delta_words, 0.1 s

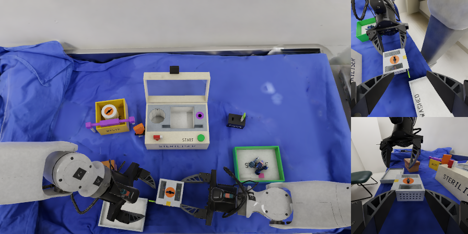R 23 779 75, -95 28 15, 16 0 99, 60. L -81 743 52, 58 79 -20, -37 4 -93, 85. Camera 825, 0 93 37, 100 0 0

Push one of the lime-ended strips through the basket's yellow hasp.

R right 0 tipaway 0 close 41 L right 2 near 3 tipaway 7 cw 19 tipleft 8 open 1
